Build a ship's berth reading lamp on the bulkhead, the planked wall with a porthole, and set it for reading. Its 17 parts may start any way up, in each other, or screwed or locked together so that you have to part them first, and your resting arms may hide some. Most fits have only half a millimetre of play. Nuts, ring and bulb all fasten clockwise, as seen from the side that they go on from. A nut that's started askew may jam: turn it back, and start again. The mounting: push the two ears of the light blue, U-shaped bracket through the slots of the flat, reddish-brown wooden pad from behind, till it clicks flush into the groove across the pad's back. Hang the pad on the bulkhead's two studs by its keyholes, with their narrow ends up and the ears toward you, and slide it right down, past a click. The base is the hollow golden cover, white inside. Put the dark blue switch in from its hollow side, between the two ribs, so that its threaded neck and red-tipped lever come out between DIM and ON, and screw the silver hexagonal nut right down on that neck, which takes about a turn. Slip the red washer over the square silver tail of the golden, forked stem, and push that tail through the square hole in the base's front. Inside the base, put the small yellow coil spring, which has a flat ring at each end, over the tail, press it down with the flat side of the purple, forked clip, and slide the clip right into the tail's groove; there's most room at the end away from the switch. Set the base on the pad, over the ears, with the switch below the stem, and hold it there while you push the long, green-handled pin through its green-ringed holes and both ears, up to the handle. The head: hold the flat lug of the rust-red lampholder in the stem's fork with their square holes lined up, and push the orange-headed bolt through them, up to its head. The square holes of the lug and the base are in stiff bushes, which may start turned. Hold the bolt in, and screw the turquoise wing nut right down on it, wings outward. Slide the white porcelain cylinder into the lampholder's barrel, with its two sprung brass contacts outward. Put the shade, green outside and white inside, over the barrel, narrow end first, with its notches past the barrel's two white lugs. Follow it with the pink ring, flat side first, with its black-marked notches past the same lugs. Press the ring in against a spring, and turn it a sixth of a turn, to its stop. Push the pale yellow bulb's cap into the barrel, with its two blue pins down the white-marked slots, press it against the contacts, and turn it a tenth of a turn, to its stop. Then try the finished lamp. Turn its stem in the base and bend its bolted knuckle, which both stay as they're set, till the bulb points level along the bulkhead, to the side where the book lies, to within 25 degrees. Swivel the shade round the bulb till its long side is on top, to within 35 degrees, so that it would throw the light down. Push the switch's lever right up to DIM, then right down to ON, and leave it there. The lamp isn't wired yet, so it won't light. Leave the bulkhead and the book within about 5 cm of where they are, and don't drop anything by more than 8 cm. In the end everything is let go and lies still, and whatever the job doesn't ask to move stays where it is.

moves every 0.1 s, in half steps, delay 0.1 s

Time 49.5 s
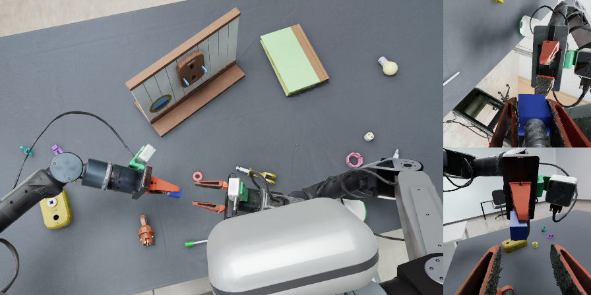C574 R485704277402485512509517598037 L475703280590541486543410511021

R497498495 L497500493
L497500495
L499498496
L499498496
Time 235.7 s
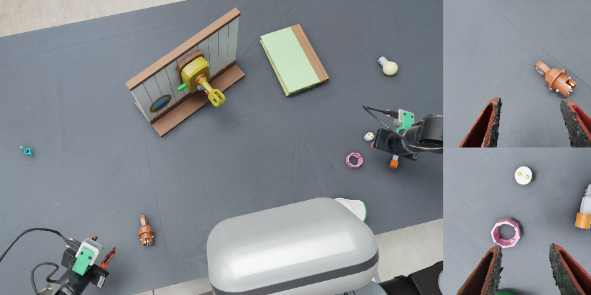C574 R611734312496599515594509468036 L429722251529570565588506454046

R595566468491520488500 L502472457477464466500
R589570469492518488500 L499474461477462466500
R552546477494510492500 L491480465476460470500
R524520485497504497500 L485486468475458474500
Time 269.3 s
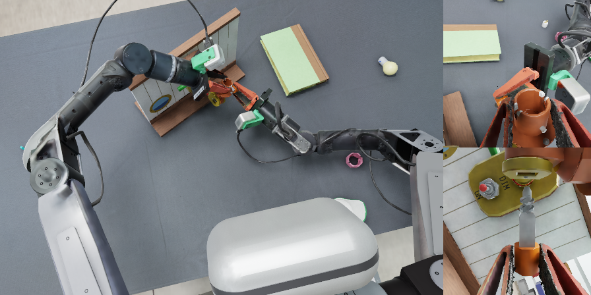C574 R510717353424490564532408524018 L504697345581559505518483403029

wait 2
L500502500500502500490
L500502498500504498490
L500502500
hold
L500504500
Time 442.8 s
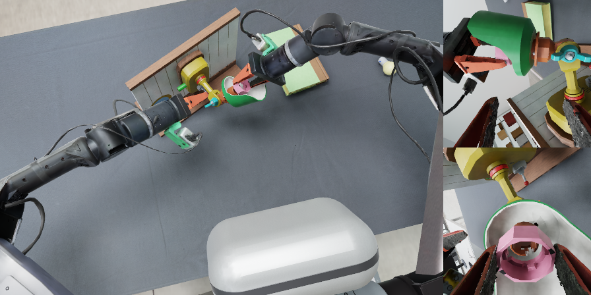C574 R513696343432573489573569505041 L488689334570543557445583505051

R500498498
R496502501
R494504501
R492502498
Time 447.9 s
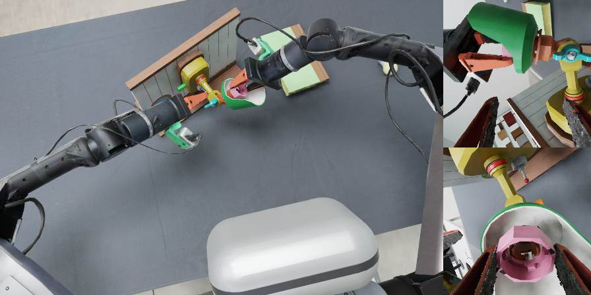C574 R511697341433573489573568506041 L488689334570543557445583505051

R500500500
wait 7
R500500498
R501500496
R501500494
R501502494
R503502497
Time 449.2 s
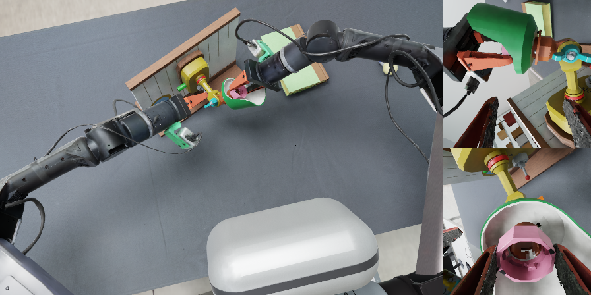C574 R511698340433573489573568507041 L488689334570543557445583505051

R503502497
R500504498
R498506498
R498504498
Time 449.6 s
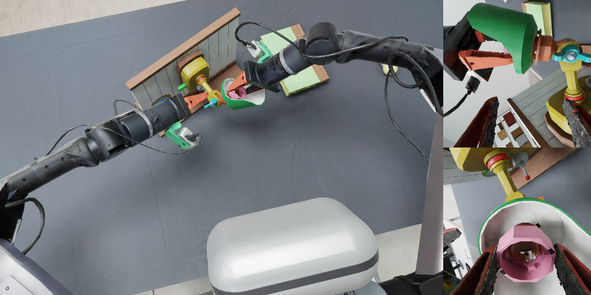C574 R511698340432573490573568507041 L488689334570543557445583505051

R498504498
R496506499
R496508499
R500500500
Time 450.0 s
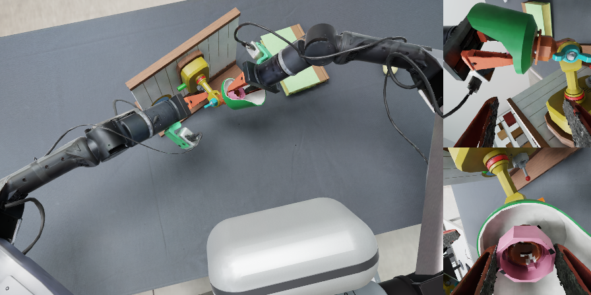C574 R510699340432573490573568507041 L488689334570543557445583505051

R500500500
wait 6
R502502500502502500490
R500504500504504501490
R498506498506504501490
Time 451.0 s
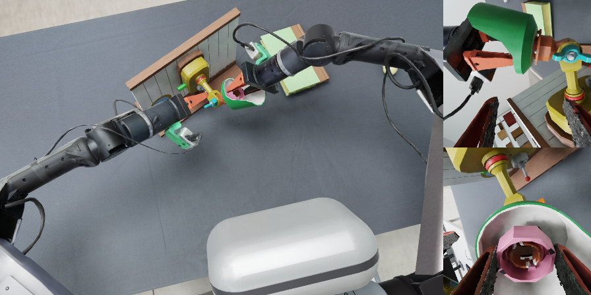C574 R509699340433573491573568507041 L488689334570543557445583505051

R498508498506504501490
R497508497506504501490
R496508499504506501490
R497510497504506501490
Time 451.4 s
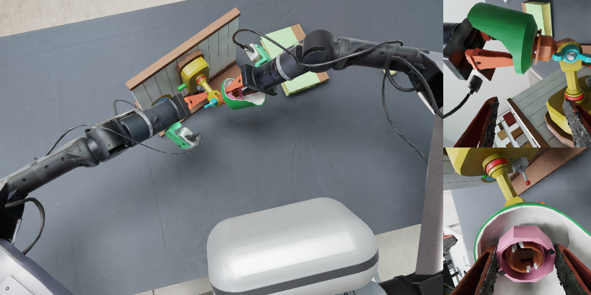C574 R509700339432573496573568506041 L488689334570543557445583505051

R495510497506504501490
R498508498
R500504498
R500504498
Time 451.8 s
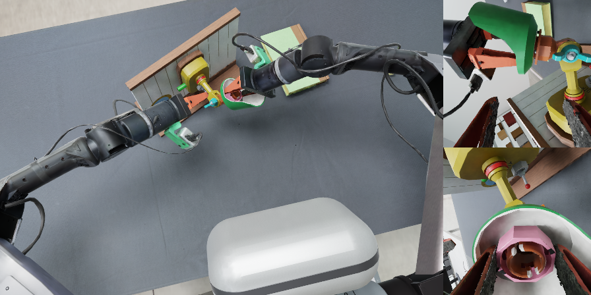C574 R508701339432573499573568507041 L488689334570543557445583505051

R500504498
R500504498
R500504498
hold
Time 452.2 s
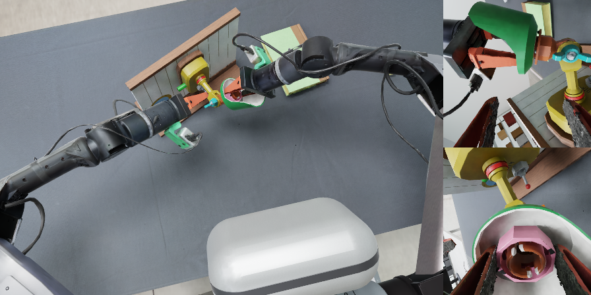C574 R508701339431573500572569507041 L488689334570543557445583505051

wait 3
R498504500
R494508499
R490512498
R486514497
R486514497
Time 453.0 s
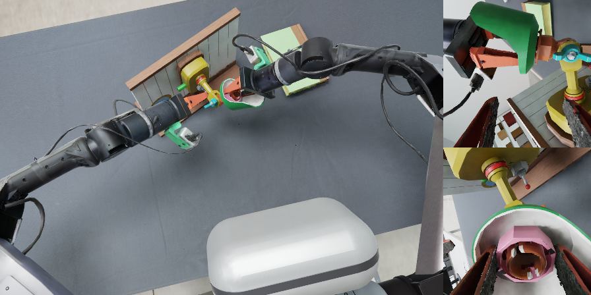C574 R508702339431573500572569506041 L488689334570543557445583505051

R487512495
R489512493
R489512493
R487512493488508499490
R487512495480518499490
R487512493478522499490
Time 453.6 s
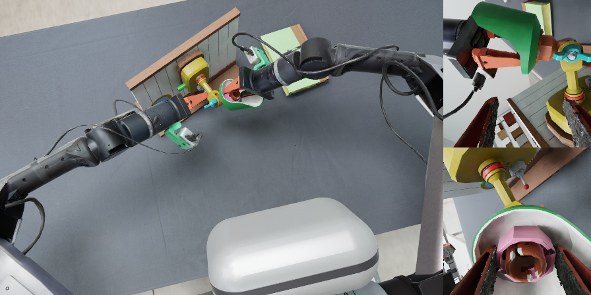C574 R507702339431573500573569499041 L488689334570543557445583505051

R487512493478522499490
R487512495478520497490
R489512495478520497490
R487510495478522499490
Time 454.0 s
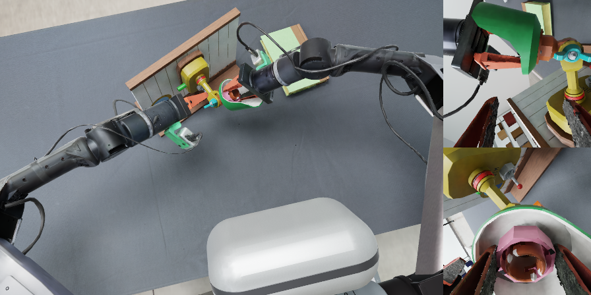C574 R507702339432573500571566475041 L488689334570543557445583505051

R489510495478522499490
R489510495478520497490
R489510495478520497490
R489510495478522497490
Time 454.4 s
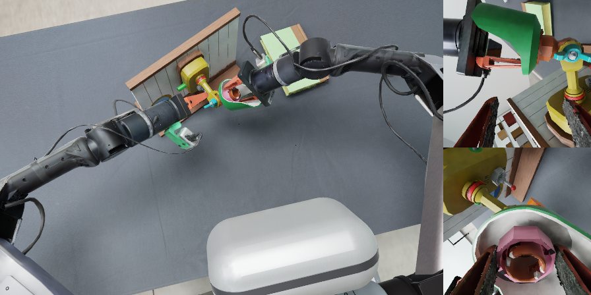C574 R507702340432574499564558450041 L488689334570543557445583505051

R489510495478522499490
R489510495478520499490
R489510495478520497490
R489510495476522497490
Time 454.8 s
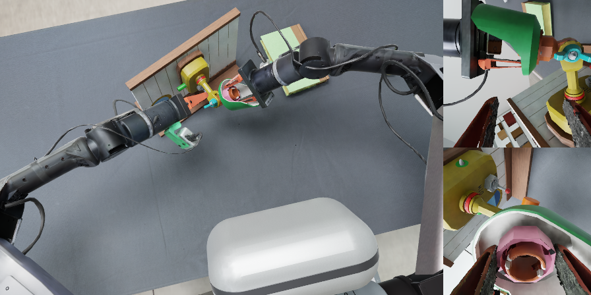C574 R507702340433574499554548430041 L488689334570543557445583505051

R489510495478522497490
R489510495478522499490
R489510495478520499490
R489510495478520497490
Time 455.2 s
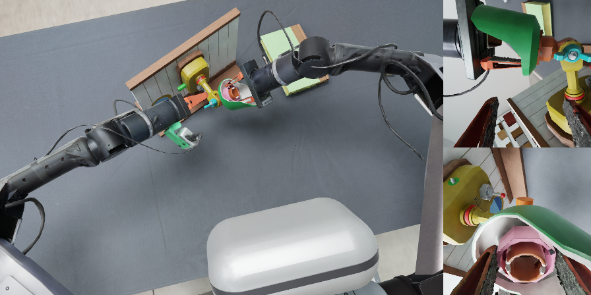C574 R507701340433574498542536417041 L488689334570543557445583505051

R489510495476522497490
R489510495478522497490
R500500500500500500490
R500500500500500500490
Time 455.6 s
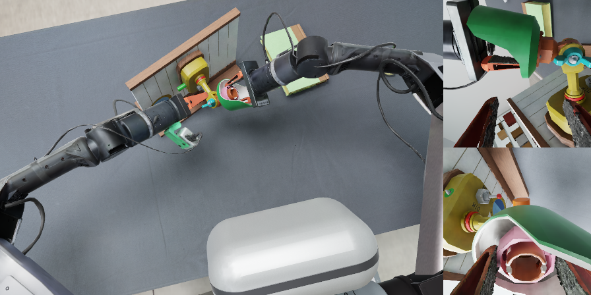C574 R506701339433574498532526409041 L488689334570543557445583505051

R498502500494506501490
hold
hold
hold
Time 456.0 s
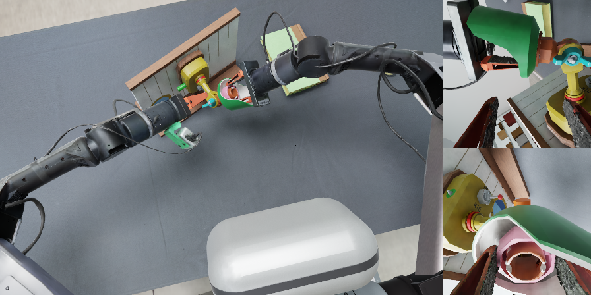C574 R506701340433574498531525408041 L488689334570543557445583505051

R500502502506494499490
R500500500512486501490
R500500500508490500490
hold
hold
